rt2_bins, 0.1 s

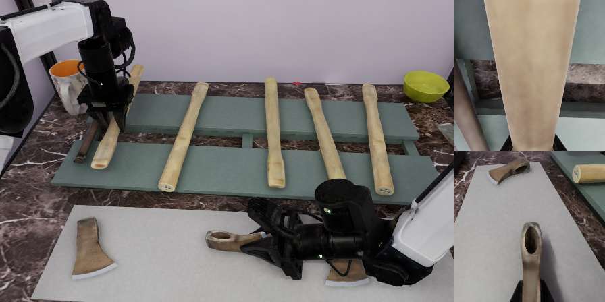R 188 10 29, 15 90 -41, 99 -17 0, 13. L 445 312 74, -7 1 -100, 3 -100 -1, 29. Camera -120 30 562, 71 4 -70, 5 -100 -1

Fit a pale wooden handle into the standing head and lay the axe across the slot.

0 128 128 128 128 128 128 255 130 119 136 130 113 130 255
